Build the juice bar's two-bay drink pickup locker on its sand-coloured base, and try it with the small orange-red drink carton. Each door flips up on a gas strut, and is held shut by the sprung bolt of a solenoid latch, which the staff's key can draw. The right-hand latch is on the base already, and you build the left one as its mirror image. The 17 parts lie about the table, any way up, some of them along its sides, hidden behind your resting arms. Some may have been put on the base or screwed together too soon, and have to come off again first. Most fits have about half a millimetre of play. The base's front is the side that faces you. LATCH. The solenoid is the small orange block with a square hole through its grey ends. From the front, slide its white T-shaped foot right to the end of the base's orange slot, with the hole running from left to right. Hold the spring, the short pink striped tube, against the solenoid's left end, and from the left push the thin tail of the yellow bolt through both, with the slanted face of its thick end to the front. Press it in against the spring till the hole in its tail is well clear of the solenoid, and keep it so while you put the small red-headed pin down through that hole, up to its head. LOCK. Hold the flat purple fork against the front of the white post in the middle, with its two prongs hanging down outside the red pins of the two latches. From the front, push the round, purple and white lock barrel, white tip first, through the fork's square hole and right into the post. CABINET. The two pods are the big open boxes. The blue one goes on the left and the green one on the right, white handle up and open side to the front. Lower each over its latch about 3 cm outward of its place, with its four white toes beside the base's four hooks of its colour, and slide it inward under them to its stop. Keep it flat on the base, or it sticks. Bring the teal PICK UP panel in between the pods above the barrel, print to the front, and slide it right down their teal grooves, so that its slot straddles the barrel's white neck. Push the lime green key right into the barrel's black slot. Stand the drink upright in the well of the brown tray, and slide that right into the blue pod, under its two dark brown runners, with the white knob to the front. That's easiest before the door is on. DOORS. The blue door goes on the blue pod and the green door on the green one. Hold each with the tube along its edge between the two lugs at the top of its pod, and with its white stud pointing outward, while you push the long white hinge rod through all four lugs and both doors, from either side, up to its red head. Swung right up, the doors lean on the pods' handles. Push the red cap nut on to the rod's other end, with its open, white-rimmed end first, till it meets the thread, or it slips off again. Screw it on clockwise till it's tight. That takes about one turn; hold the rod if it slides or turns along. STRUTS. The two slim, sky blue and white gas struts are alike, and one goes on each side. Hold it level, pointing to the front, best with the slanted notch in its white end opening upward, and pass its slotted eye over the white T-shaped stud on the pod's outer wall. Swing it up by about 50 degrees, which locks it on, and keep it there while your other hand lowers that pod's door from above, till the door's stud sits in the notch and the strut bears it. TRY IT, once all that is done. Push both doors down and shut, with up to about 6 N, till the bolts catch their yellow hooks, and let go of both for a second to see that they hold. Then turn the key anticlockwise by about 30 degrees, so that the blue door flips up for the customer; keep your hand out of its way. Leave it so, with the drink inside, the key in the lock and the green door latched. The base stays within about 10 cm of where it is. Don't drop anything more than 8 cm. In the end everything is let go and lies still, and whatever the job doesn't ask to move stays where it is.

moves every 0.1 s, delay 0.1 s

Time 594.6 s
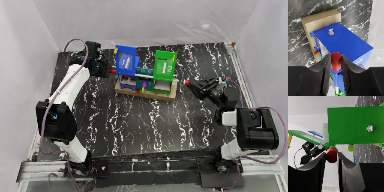C559 R551696384440502580499600497023 L454696402503583556518445582018

R494495500504497499490
R495495500504497499490
R496495499503498499490
R497495500503498500490
R498496500
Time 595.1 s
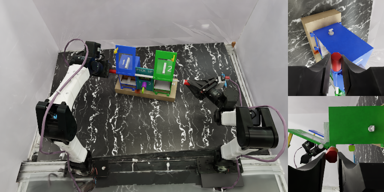C559 R550695384439500580499600499023 L454696402503583556518445582018

R499497501
R499498501
R500498501
R500498501
hold
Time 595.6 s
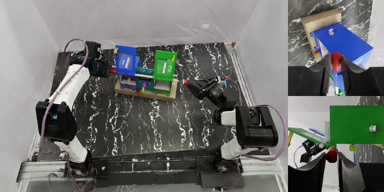C559 R549695384439499579499600500023 L454696402503583556518445582018

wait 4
R499500500
R497500501
R496500501
R495500501499501499490
R495501501
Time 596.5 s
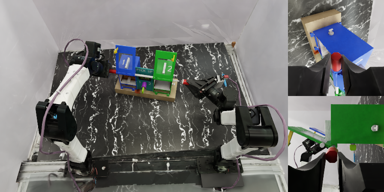C559 R548694384437498578499600501023 L454696402503583556518445582018

R496501502
R496500502
R497499502500503499490
R499499502500503499490
R501499502500503499490
